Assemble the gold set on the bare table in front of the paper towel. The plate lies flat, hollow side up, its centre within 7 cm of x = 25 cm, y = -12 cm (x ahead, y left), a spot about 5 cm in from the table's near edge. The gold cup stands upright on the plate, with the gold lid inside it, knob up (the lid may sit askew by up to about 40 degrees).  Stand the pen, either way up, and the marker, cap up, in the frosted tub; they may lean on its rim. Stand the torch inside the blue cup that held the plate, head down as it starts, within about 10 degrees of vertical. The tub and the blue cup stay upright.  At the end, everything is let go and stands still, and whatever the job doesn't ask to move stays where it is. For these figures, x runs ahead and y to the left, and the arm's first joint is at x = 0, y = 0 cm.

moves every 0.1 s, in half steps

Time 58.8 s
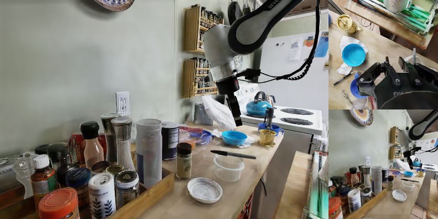C512 R568545396535593490470501405035e641419363

R369534402489504473500
R373534405491504474500
R391530423493504476500
R408526438494504480500
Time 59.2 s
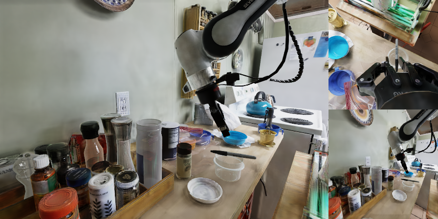C512 R552549381545588487471501404035e622422371

R439516467495506487500
R464508488498506491500
R482502500501506496500
R491496504
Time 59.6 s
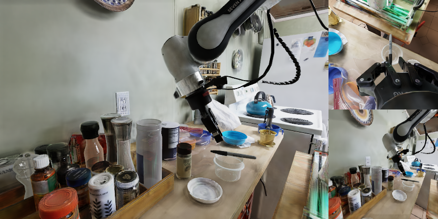C512 R546551378549586485471499404035e614426374

R495494503
R497494504
R499496504
hold
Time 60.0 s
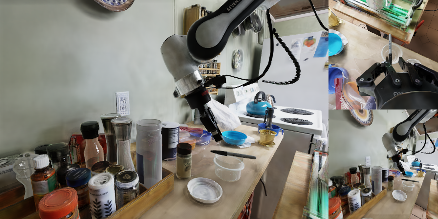C512 R546550378549586485469500405035e614426374

hold
hold
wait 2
R515522499
R528542493500498500500
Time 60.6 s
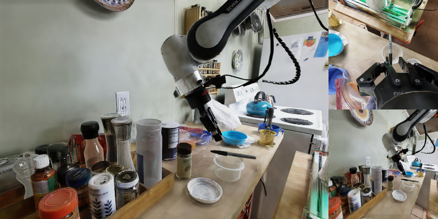C512 R546551378549586484468501405035e614426375

R541562488
R546578485
R540574486
R533562488
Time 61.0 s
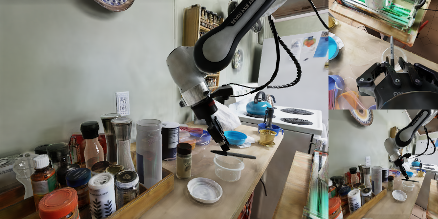C512 R553559376551585484468501405035e613426375

R522548492
R516540493
R509530496
R505522497
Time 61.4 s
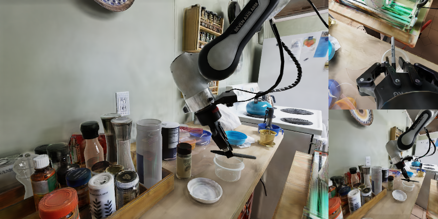C512 R555563375551585484468501405035e612426375

R502516498
R500514498
R500512498501498504464
R502506498500498502464
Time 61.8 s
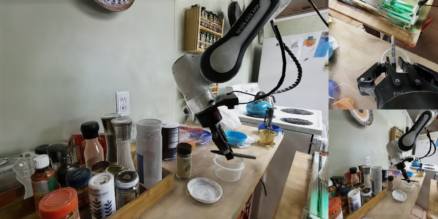C512 R555565375549586484469500405027e612426375

R502502500500498500468
R500500502500498500478
R500498502500498500486
R500498502500498500487
R500498502500498500487
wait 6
